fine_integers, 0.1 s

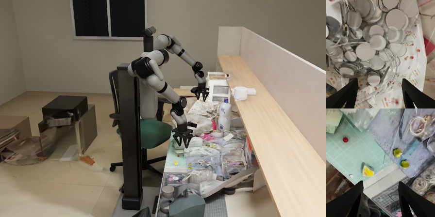R 263 -316 114, 8 -3 -100, 81 -59 8, 45. L 370 395 149, 1 1 -100, -77 64 0, 57. Base. Camera 304 -1765 856, -10 93 -34, 99 10 0
26260,-31621,11389,27436,13978,907,4468,37046,39508,14893,-13325,28366,44,5670,0,0,0

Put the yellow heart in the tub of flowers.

24996,-31696,10563,27872,13824,851,4612,37072,39512,14876,-13324,28352,56,5789,0,0,-6
